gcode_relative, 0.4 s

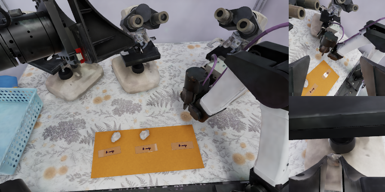R 403 -298 85, 64 -76 -3, -76 -64 -9, 22. L 217 42 398, 59 -80 -10, -67 -56 49, 87. Camera -47 -2 571, 61 -2 -79, -5 -100 -1

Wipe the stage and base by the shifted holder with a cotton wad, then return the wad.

T1 G91 G1 X-29.0 Y-18.4 Z-0.6 A0.4 B-0.1 C1.3 S0.0
